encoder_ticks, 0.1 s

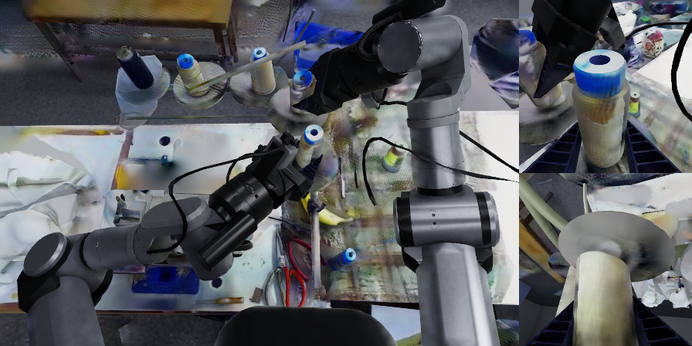R joints -85 -26 2 -53 -57 97 35, 568 -53 326, 25 50 -83, -96 23 -16, 53. L joints -54 45 -44 -132 19 57 41, 437 -71 327, 69 -68 -27, -71 -71 -1, 44. Camera 150 -1 938, 36 5 -93, 2 -100 -4
1086,1748,2074,1447,1399,3157,2451,53,1436,2564,1546,545,2268,2694,2518,44

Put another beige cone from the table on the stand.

1103,1754,2075,1444,1399,3148,2447,12,1436,2564,1546,545,2268,2694,2518,0
